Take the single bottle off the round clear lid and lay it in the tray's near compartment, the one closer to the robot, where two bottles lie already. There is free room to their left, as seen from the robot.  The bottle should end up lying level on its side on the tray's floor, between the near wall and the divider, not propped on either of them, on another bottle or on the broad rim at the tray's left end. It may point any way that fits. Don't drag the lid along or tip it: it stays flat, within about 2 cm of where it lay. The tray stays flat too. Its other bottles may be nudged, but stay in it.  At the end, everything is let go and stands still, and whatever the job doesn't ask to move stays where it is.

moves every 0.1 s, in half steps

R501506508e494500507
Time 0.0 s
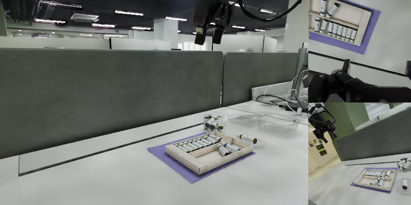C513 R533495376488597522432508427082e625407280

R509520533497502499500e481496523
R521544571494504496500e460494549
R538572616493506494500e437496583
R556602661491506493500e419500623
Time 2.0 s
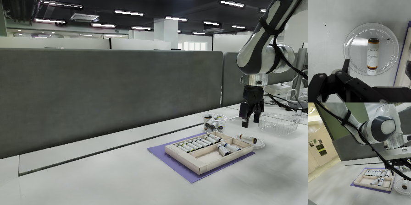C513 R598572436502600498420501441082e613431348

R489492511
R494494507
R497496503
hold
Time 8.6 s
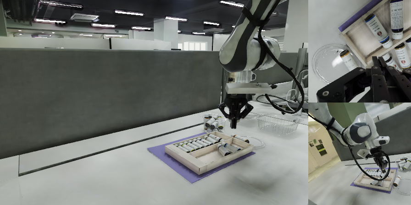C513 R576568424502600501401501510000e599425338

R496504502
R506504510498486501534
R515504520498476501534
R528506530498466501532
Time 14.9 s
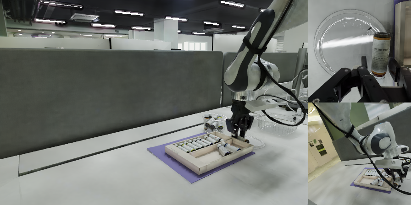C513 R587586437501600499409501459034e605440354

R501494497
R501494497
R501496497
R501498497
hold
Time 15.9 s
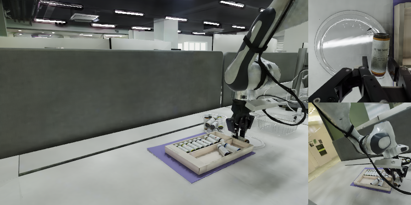C513 R587586436501600499409501459027e605439354

R500500500497500499468
R500500500498500501476
R498500501500500500477
R499500503500500500477
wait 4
R499470503
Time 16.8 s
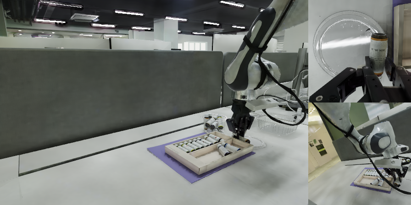C513 R587585436502600499409501459022e605439353

R499440503
R496426500500512500490
R493422494500522500490
R483428479500536500490
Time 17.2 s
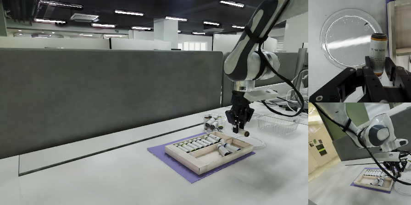C513 R587576438502600499407501464022e605435350

R472438464500546500490
R459450448500552500490
R451458440501554502490
R449468435501554502490
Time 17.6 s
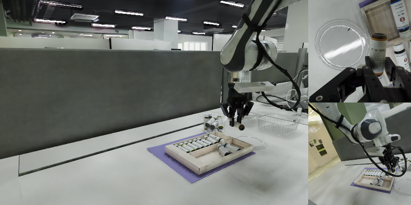C513 R581568433503600499401502488022e601429344

R448474433501556502490
R450480432501556502490
R448484433501556502490
R449490435501556502490
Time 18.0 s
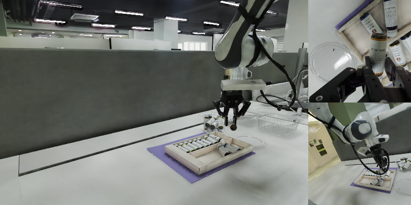C513 R572565425503600498401503515022e597426337

R450492437502556504490
R448498437502556504490
R449500439502556504490
R447504442503556503490
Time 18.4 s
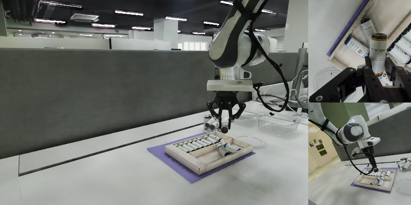C513 R564565416502600497409504541022e594424333

R448506444503556503490
R449512445505556502490
R451514449506554504490
R466512464506540504490
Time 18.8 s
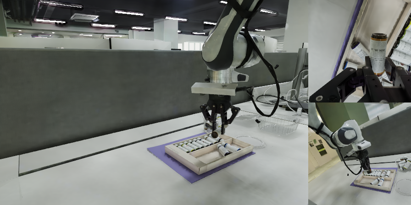C513 R555567407503600496423504564022e590423329

R470514469506536504490
R477514475506534504490
R477516477506532504490
R479516481504526505490
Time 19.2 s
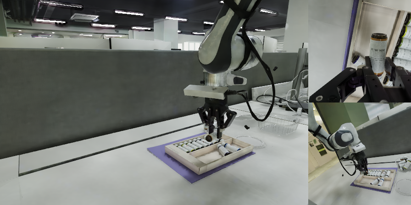C513 R551568403502600496434504575022e587423327

R481518486504522505490
R485518491506520504490
R489520494505518502490
R489524494505518502490
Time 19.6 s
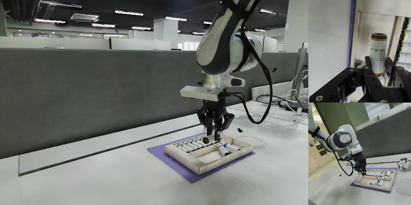C513 R549569400502600496441504580022e586423326

R487526495505518502490
R488526496506516504490
R492524501506512504490
R497520503505508502490
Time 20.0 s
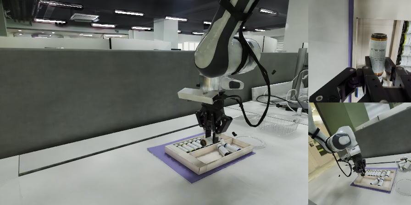C513 R548570399502600496446504584022e585424326

R500516506503504503490
R499514507503504503490
R499514507503502503490
R499514507503502503490
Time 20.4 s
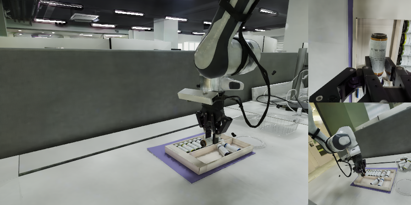C513 R548571399501600497447504585022e584424326

R499512507
R500510504
R500506500
hold
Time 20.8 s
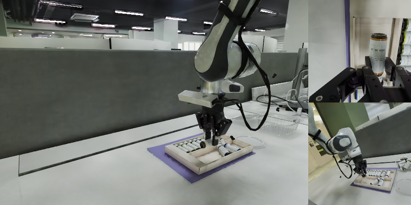C513 R548573400501600498448502585022e584425327

hold
R497496499
R499496498
R499496498
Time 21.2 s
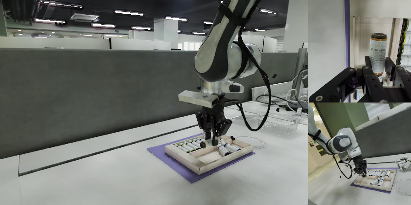C513 R548573400501600498447502585023e584425327

R499496498
R499496498
R499496498
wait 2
R499518498
R497536499
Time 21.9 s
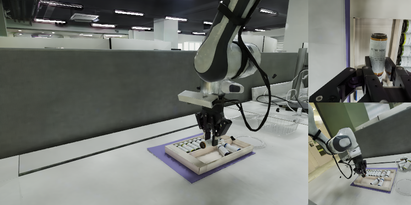C513 R547573399500600498447502585023e583425327

R500542500
R502552504
R505552507
R504550509
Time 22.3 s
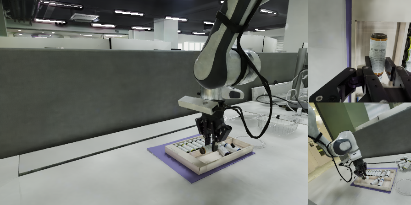C513 R547578398500600498447502585023e582427328

R502544510
R498540512
R496536512
R495534515
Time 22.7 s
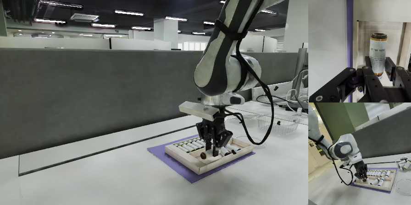C513 R548582398500600498447502585023e580430330

R495534515
R495532515
R497526514
R497522514
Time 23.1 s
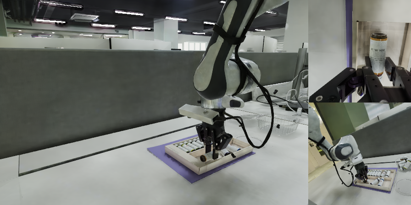C513 R548584398500600498447502585023e579431331

R497518514
R495514515
R495514513
R495514513
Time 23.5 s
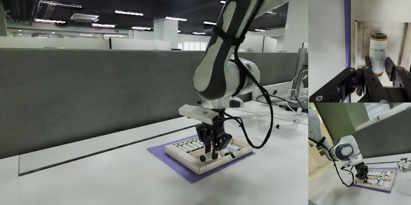C513 R548584398500600498447502585023e579431332

R498514510
R499512507
R500508504
hold
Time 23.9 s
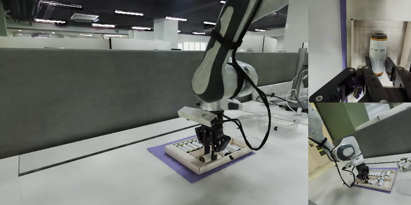C513 R548586400501600498447502585023e578433333

hold
hold
hold
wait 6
R501498497500500500514
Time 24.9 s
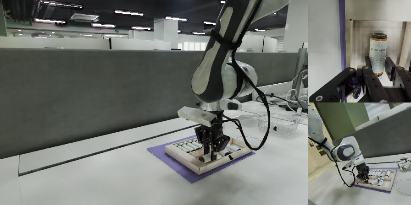C513 R547586400500600498447502585023e578433333

R501498497500500500514
R501498497500500500514
R501498497500500500509
hold
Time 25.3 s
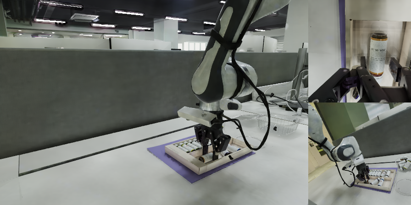C513 R547586400500600498447502585037e579433333

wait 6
R501456497
R499416498
R501370497
R504338494
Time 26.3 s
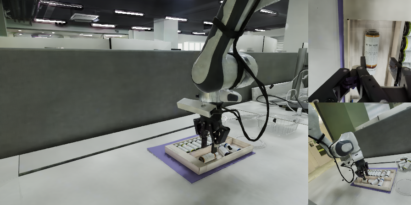C513 R546577401499600499446500584037e582428329

R509372490
R512418486
R515466485500504494500
R516498487499504492500
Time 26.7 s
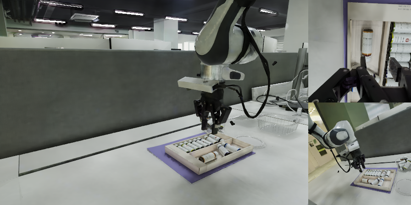C513 R546563400497600498446500584037e588420323

R514508492499504492500
R512506497500504494500
R507502501500502494500
R504500505
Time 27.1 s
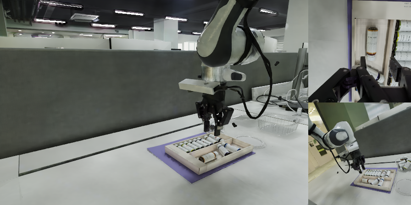C513 R547563399500600498447501585037e588420322

R500500504
R498500505
R496500506
R496500506
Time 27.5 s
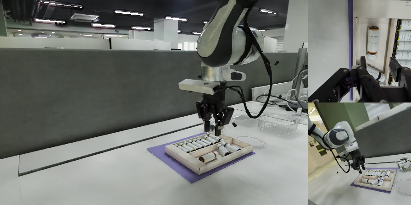C513 R548563399500600498447502585037e588420322

R496500506
R497502503
R499504503
R501504502
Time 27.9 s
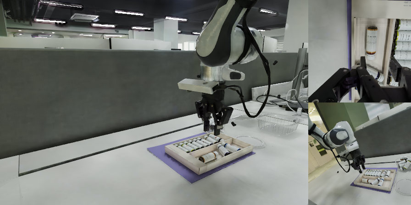C513 R547563400500600498447502585037e588421322

hold
hold
hold
hold
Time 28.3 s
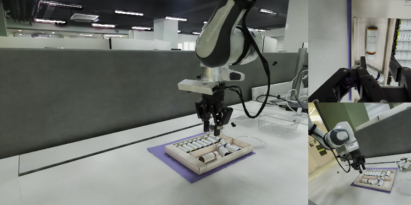C513 R547564400501600498447502585037e587421322

hold
hold
hold
hold
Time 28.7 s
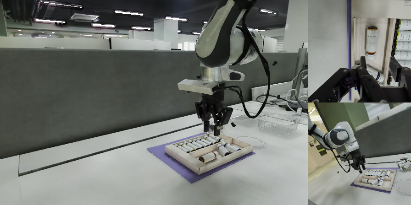C513 R547564400501600498447502585037e587421322

hold
hold
hold
hold
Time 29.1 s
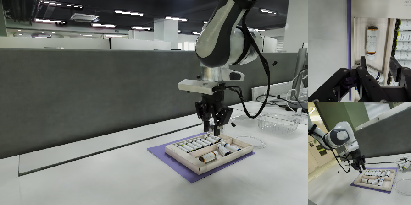C513 R547564400501600498447502585037e587421322

hold
hold
hold
hold
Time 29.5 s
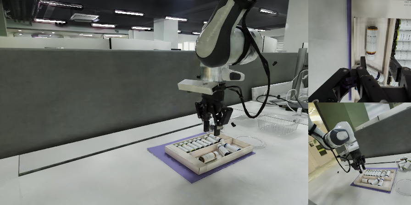C513 R547564400501600498447502585037e587421322

done
